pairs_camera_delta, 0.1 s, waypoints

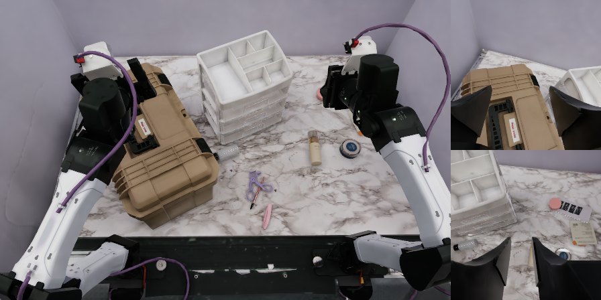R 262 -154 817, -16 -56 81, 99 -13 10, 30. L -231 -164 741, -17 -82 55, 96 -25 -7, 87. Camera 952, 0 -49 -87

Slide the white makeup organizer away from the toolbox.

R: position x=-21 y=-22 z=+18 rotation rx=+2.8 ry=-3.3 rz=-4.1
